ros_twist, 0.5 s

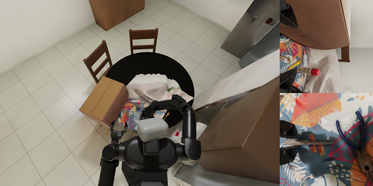R 383 44 16, 18 21 -96, -76 65 0, 15. L 271 242 200, 96 -11 -25, -11 -99 -1, 92. Camera -36 59 1340, 46 1 -89, 2 -100 0

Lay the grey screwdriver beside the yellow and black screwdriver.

right_twist: {linear: {x: 0.001, y: 0.000, z: 0.044}, angular: {x: 0.00, y: -0.01, z: 0.00}}
right_gripper: {position: 0.002}
left_twist: {linear: {x: 0.000, y: 0.000, z: 0.000}, angular: {x: 0.00, y: 0.00, z: 0.00}}
left_gripper: {position: 0.092}
